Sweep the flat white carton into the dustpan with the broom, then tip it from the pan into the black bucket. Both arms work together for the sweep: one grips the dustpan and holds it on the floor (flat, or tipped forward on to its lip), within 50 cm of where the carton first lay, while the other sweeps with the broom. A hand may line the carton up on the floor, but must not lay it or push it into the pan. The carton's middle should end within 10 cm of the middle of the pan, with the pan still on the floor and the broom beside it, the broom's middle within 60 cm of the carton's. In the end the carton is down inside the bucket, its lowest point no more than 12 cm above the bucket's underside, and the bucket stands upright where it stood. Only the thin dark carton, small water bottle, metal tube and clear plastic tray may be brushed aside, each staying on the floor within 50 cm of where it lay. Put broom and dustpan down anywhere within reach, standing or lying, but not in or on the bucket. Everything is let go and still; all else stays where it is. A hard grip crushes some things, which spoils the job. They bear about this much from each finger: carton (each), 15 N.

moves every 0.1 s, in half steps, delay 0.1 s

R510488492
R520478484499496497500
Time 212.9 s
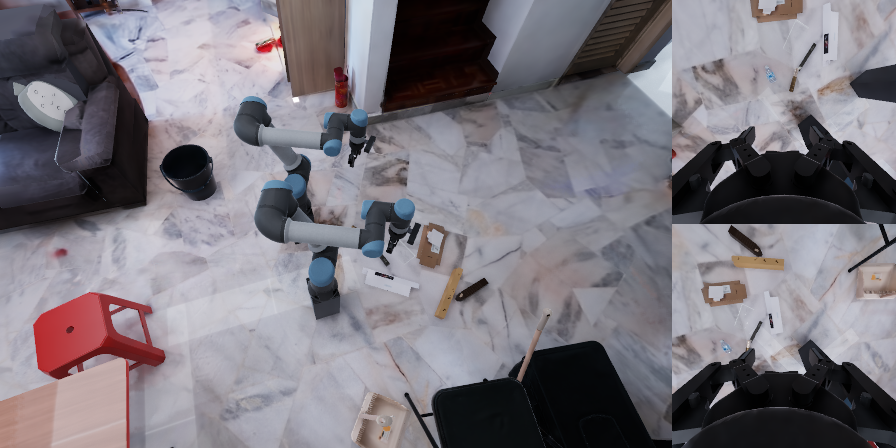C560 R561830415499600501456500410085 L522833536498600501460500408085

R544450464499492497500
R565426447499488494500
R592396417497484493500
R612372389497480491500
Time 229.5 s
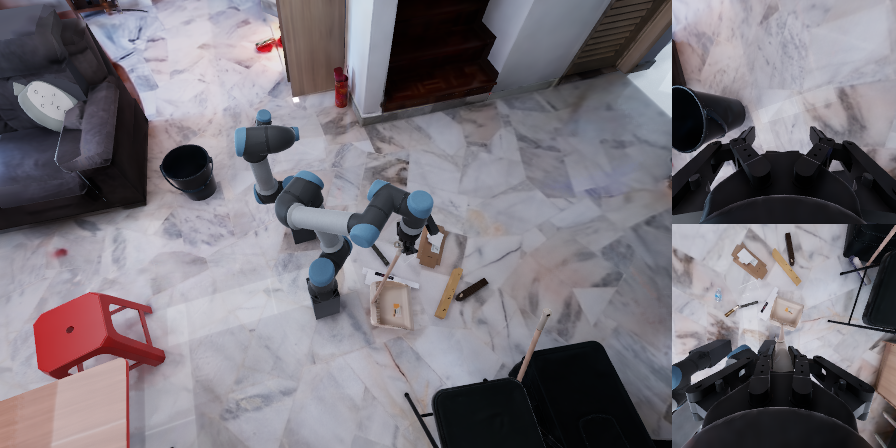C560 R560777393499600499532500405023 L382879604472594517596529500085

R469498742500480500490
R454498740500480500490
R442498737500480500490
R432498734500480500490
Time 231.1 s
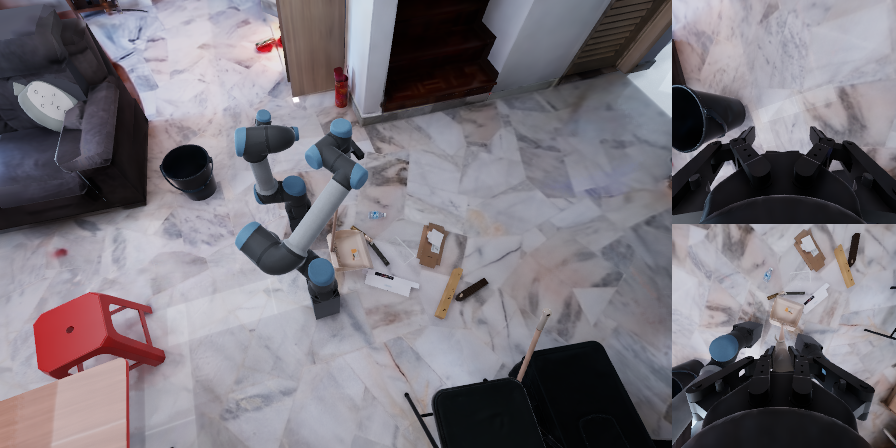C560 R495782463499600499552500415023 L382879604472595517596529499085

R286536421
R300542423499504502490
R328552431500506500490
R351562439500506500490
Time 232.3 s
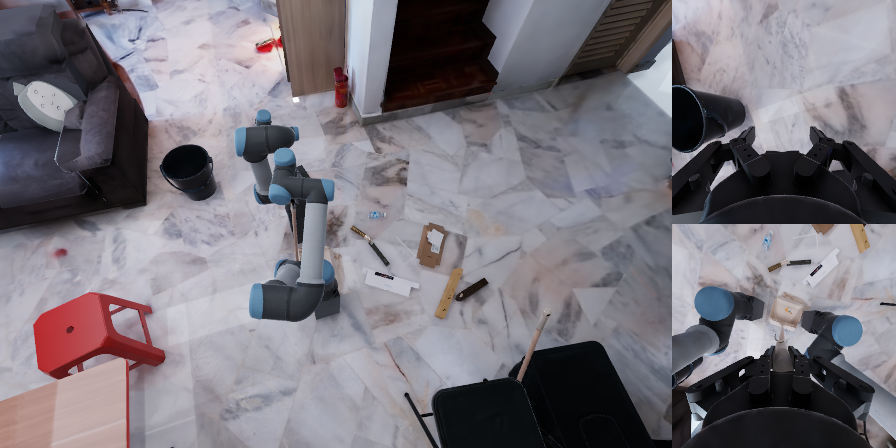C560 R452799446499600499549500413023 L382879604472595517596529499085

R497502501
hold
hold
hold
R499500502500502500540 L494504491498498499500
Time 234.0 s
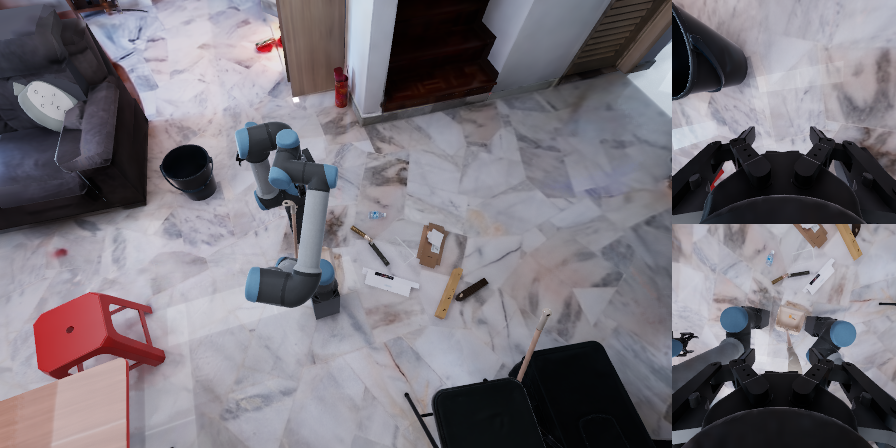C560 R463778459503600507538505408085 L364894571475596486594528519085

R751452650531554475500 L470560318467464488500
R769460629527554472500 L481556316465464487500
R782464609526554471500 L489554314467464485500
R793466580522554469500 L499550314467464485500
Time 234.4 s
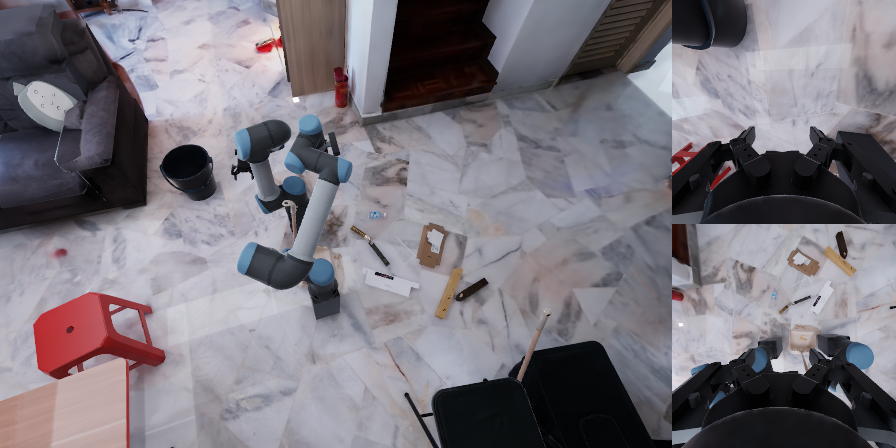C560 R493772477515597518517515403085 L360900550482594470592526529085

R801468557521552468500 L509548313468464484500
R805472529516552468500 L521544313467464481500
R808474506512550467500 L530540314468464479500
R807478479509550468500 L541536315468464479500
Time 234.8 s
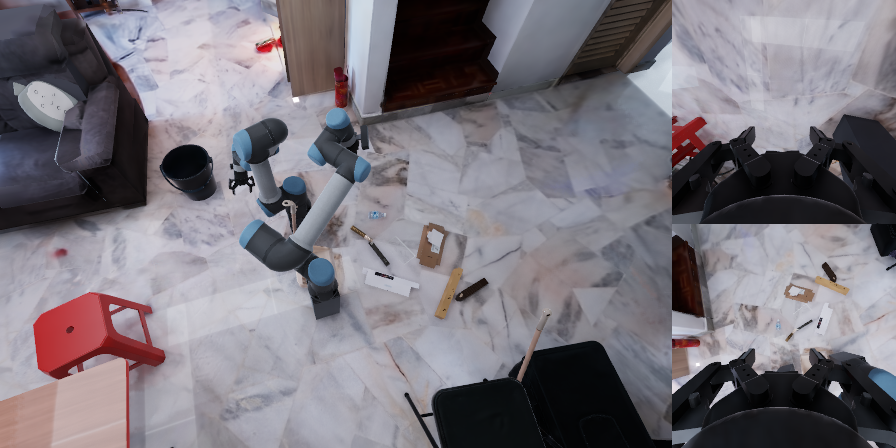C560 R528769484532593520498522402085 L361906528494590456589525539085

R805480459505550467500 L551534318469464478500
R801484436502548468500 L563530322470464476500
R797488416500548467500 L572526323471464474500
R790494395496548469500 L583522327471464474500
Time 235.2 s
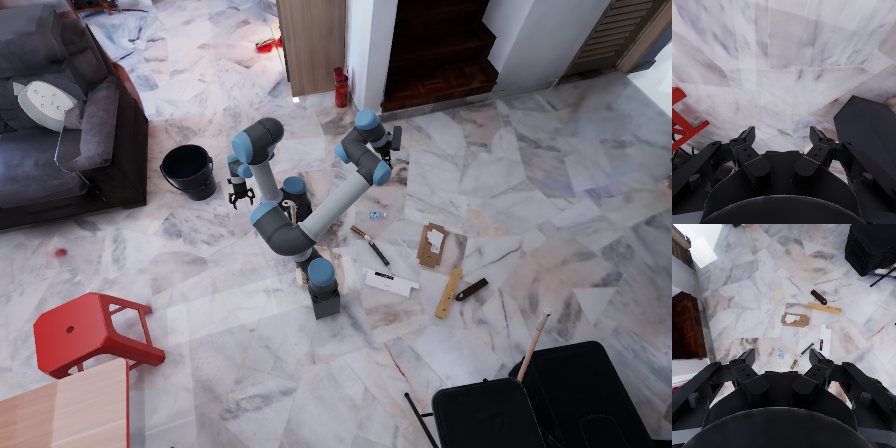C560 R565767480548587514482526405085 L366909507509584446584523549085

R785498377495548471500 L593518331472464473500
R774506356492546471500 L603514338474464471500
R767510342490546472500 L613512344475462469500
R755518327489546474500 L622508352476462468500
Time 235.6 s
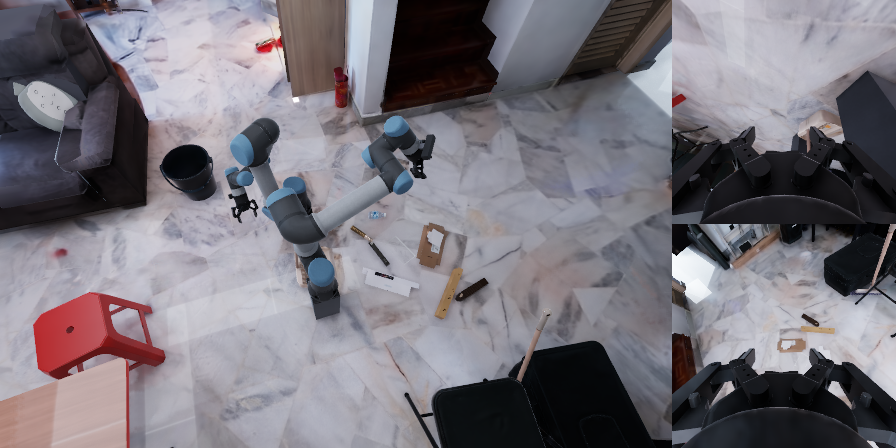C560 R599767466560580502467527410085 L377911488526576440578520559085

R745524313485544476500 L630504358477462466500
R732534300484544477500 L638500368478462464500
R722540289483544479500 L645496375478462464500
R710552279480544483500 L655490386481462464500
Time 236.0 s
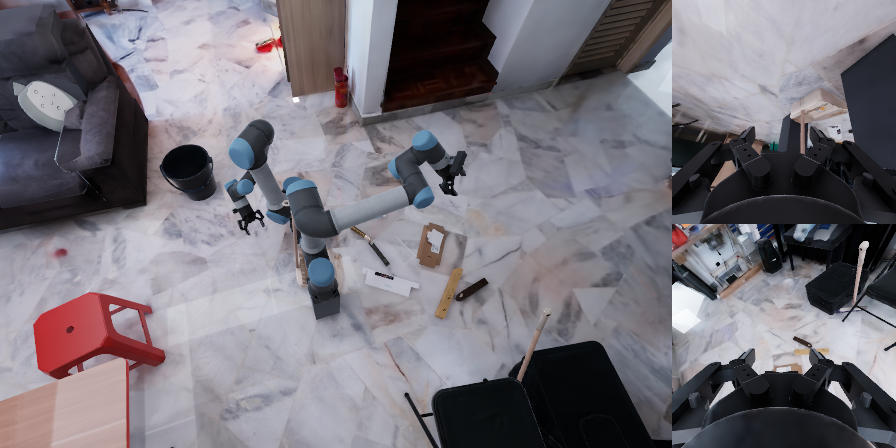C560 R628770444566574486453526415085 L391912471546565439570516569085

R699558269479544484500 L659486394482462462500
R685570262478544486500 L665482407485462461500
R672580256477542488500 L668480418486462460500
R656592251475542491500 L658478433489466462500
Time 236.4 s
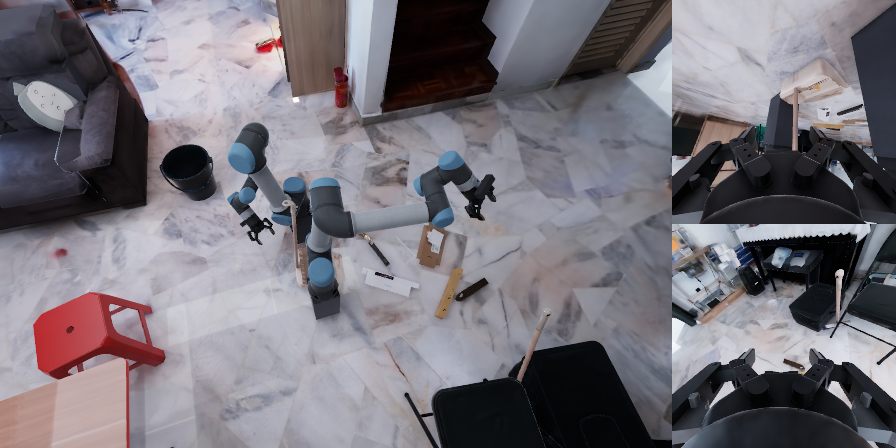C560 R652778418567567468440523423085 L410910459564553444561511579085

R646604249476542494500 L647478445491468466500
R630618248473542497500 L620480461494474472500
R618630248474542500500 L594482473495480478500
R603646250473540501500 L566488483496488483500
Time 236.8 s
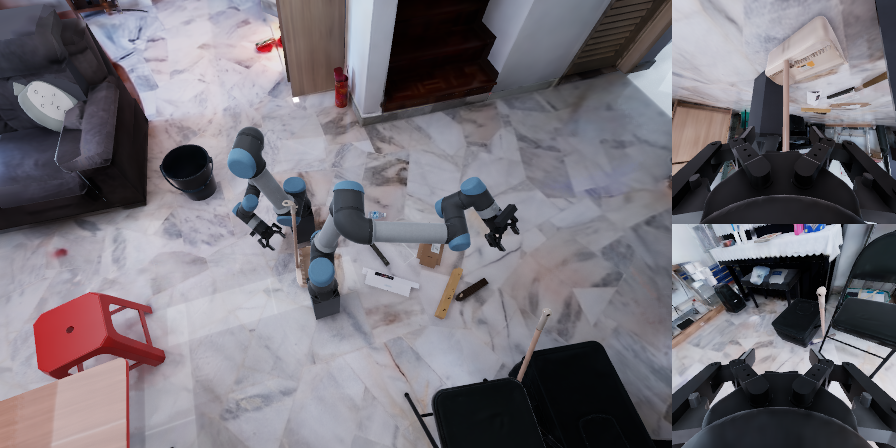C560 R670791389562561450429517432085 L425908453576542451551507586085

R590658254473540504500 L543492489498492489500
R574676260472538506500 L525494495500496493500
R562690268473538509500 L517496496
R545706284472536513500 L511498498
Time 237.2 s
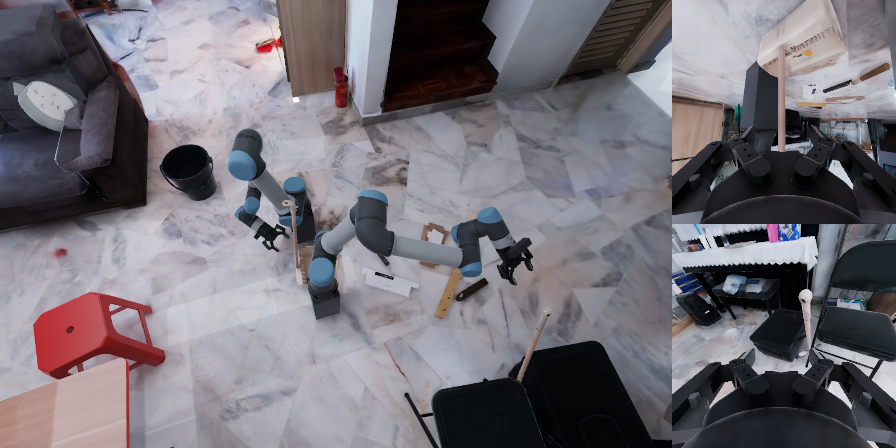C560 R681810360552556435418509443085 L429907452579539453549506587085

R533716295473536516500 L508498498
R517708323476532515500 L507498497
R508696348477528516500 L506498499
R502660382482522512500
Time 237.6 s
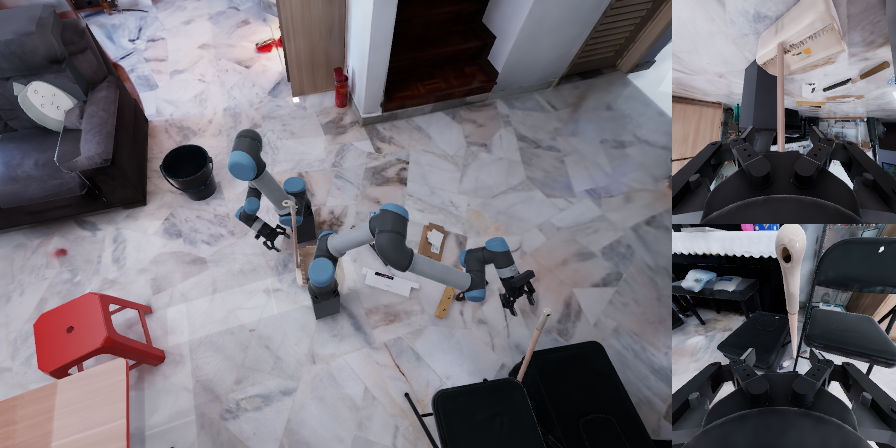C560 R685836337538551423411499455085 L430907452580538453549505587085

R498626411486516510500
R496582440490510508500
R496550462494506506500
R496526476498504503500
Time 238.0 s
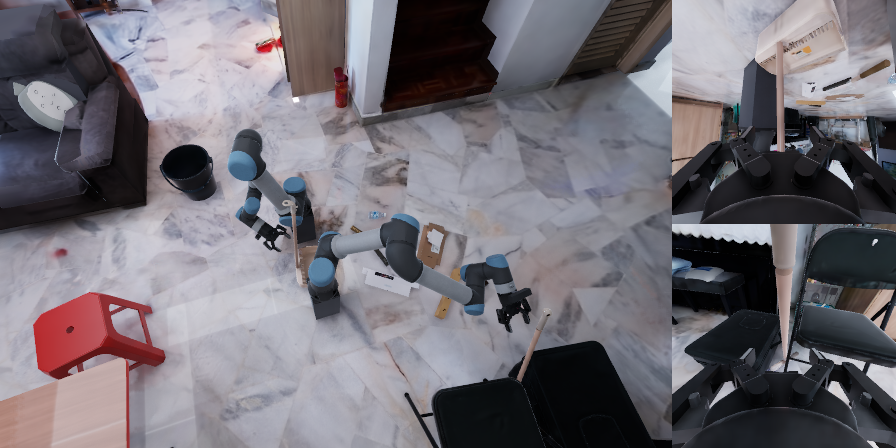C560 R685850328532548418409493460085 L431907452580538453549505587085

R498512484
R498506489
R497502491
R498502492
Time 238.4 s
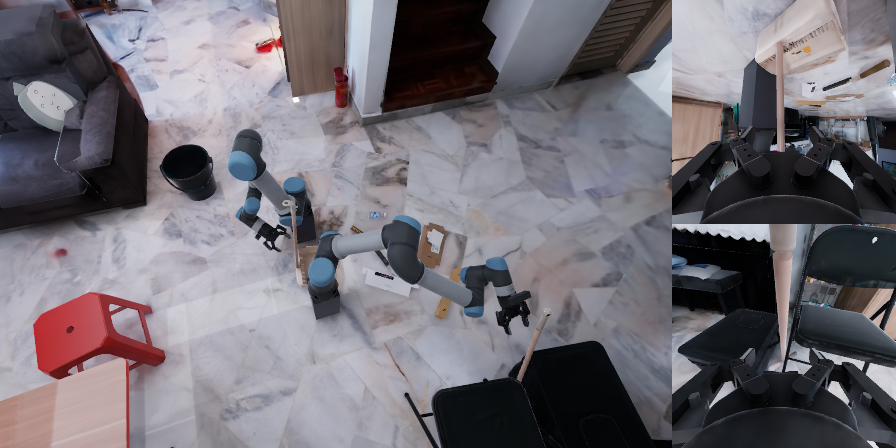C560 R685851327531548418408492461085 L431907452580538453549505587085

R499500494
hold
hold
hold
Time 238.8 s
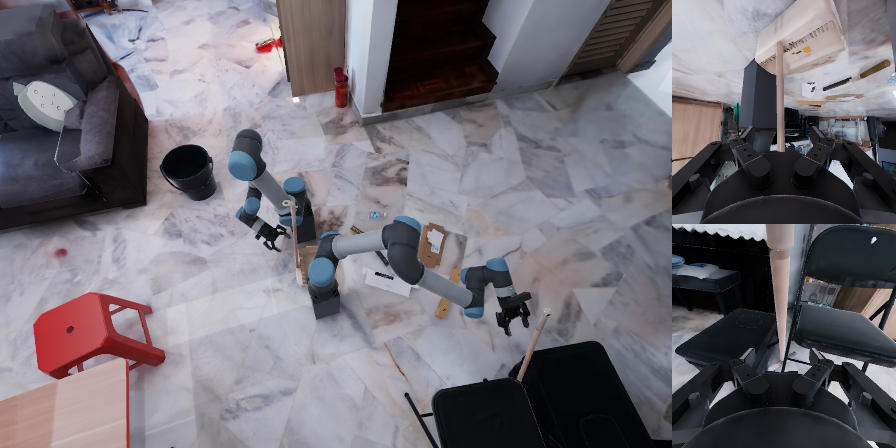C560 R685851326530548418408492461085 L431907452580538453549505587085

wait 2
R504502493497500498500 L505504496
R509504482494498498500 L511506490
R520512458489498495500 L529514478500502500500
R531516437484496492500 L545520467498504499500
R540522416479496491500 L558524459
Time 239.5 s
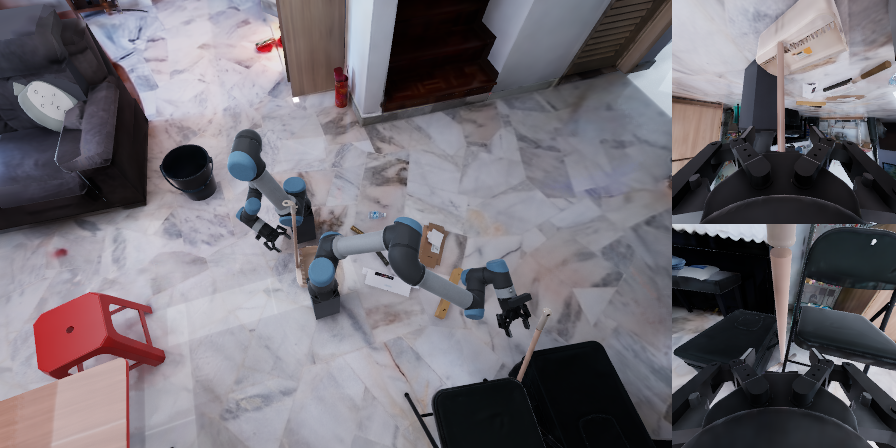C560 R687852323531545416408492461085 L432908450579538453549505587085

R544526402478496490500 L567526455498506499500
R540526409479498491470 L563524458498506499470
R533524419484498492470 L558522462500506500470
R525522435487498494464 L550518468500504500463
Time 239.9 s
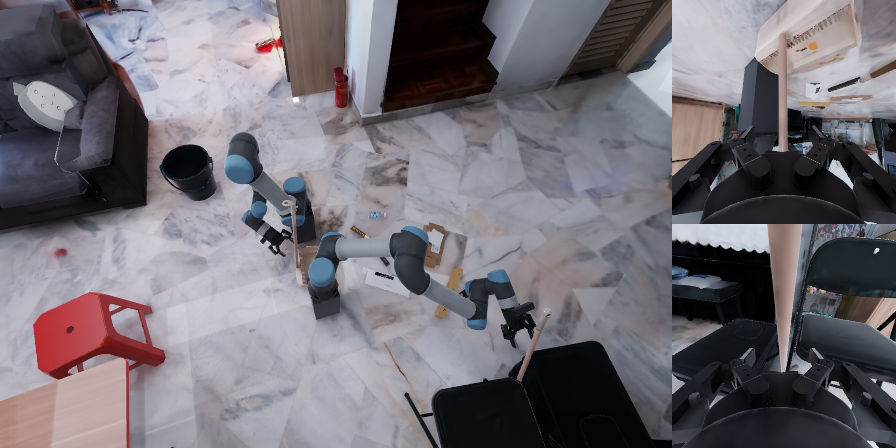C560 R692855312534536413408492461085 L439911445578538451551506586085

R520518446489498495464 L541514474501502498463
R514512464492498497460 L531510482501502498460
R511508476495500497460 L522506488499500497460
R506504487498500499460 L515502491499500497460
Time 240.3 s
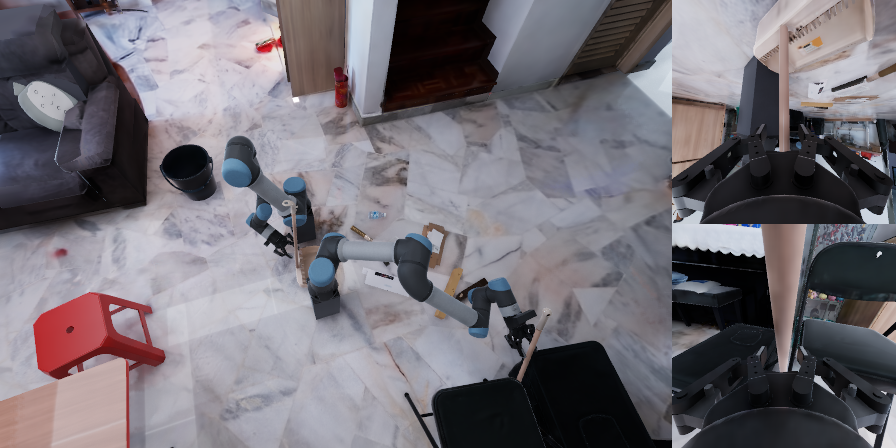C560 R694857306535532412408492461048 L443913442577539450552506585048

R504504493498500499460 L510502495499500497460
R502502497500500500463 L509500497501500498460
R502502497500500500478 L508500498501500498473
R501502498500500500482 L506500499500500500484
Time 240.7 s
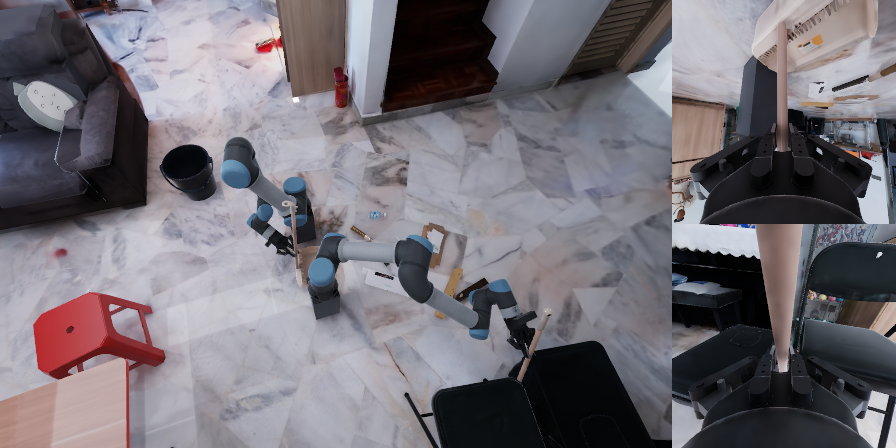C560 R694857305535532412408492461018 L444913442578538450552506585016

R501502498500500500482 L506500499500500500484
R500502500500500500482 L504500500500500500484
L504500500
hold
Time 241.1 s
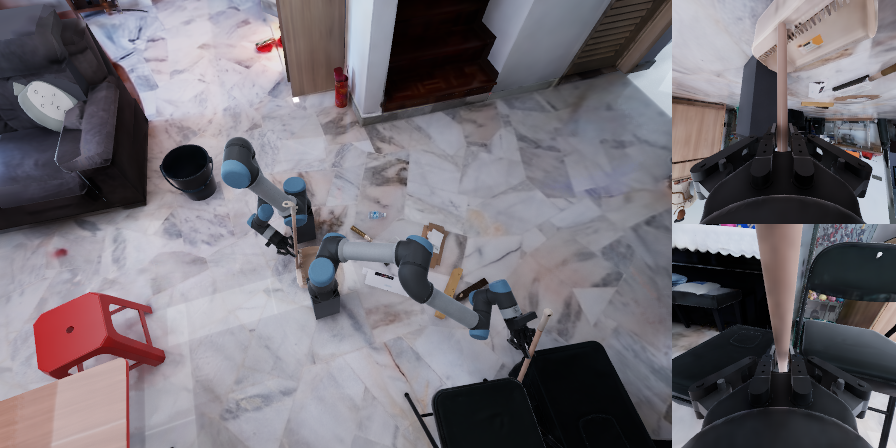C560 R695857305535532412408492461018 L444913442577538450552506585016

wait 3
R506490502499500502490
R514482504500498504490
R529470492501488510490
R542462482502480516490
R561452461505462522490
R574444441508446529490
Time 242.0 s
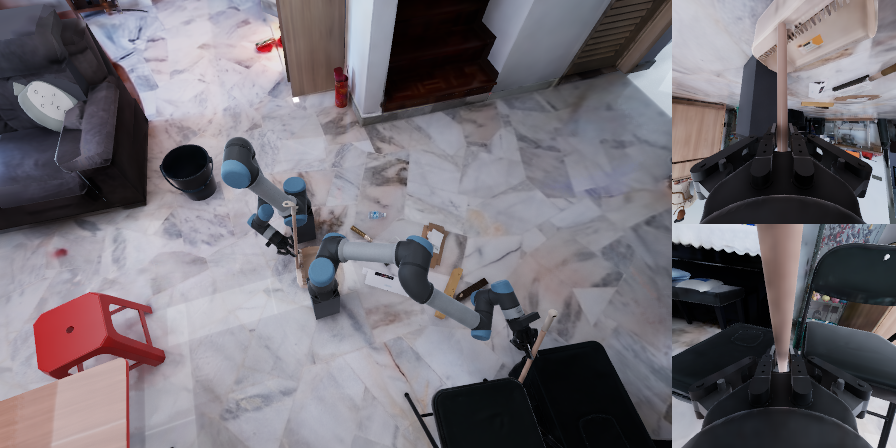C560 R698856304538534414411488456018 L444913442577538450552506585016

R566422435512432529490
R551404436517422525490
R493384488519432508490
R441372540522444493490
